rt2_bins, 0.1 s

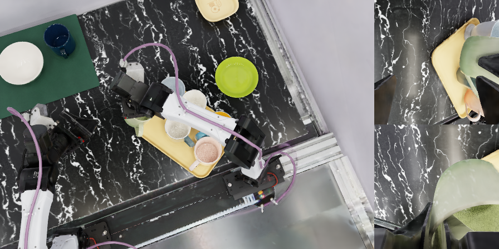R 312 14 166, 36 35 -86, -8 -91 -40, 9. L 302 148 188, 61 -47 -63, 8 -76 64, 89. Camera -20 -58 1306, 20 -7 -98, -35 -94 0

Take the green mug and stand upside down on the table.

0 130 124 142 145 122 129 255 138 122 138 109 129 122 0
